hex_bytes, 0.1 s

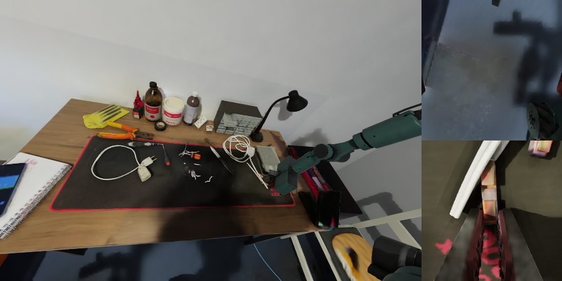R 443 540 293, -4 100 2, 44 0 90, 8. L -397 887 -161, -11 96 27, 92 0 40, 86. Base. Head -28 52. Camera 558, 20 72 67, 96 -27 0

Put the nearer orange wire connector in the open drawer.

7CA8167FB800800800FFF800800800800800800000800800800800800
